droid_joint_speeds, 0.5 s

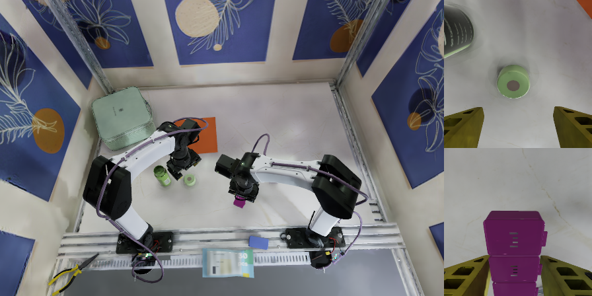R joints 59 95 62 -55 0 84, 152 -57 46, 1 2 -100, -42 -91 -3, 41. L joints -31 95 69 -63 0 -74, 250 153 77, 0 -1 -100, 68 -73 1, 61. Camera -161 -7 925, 51 2 -86, -2 -100 -4

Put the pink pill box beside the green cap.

[-0.01, 0.36, 0.50, -0.14, 0.01, -0.26, 1.00, 0.37, -0.16, 0.14, -0.28, -0.05, 0.06, 0.35]
